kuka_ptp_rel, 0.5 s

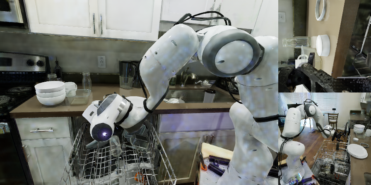R joints 35 30 -21 -113 -92 127 48, 703 5 31, 63 -72 -29, -25 17 -95, 85. Camera 224 544 419, 40 -85 -34, -89 -44 6

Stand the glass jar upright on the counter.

PTP_REL {A1 -0.03, A2 0.03, A3 0.05, A4 -0.23, A5 -0.19, A6 0.21, A7 -44.43}
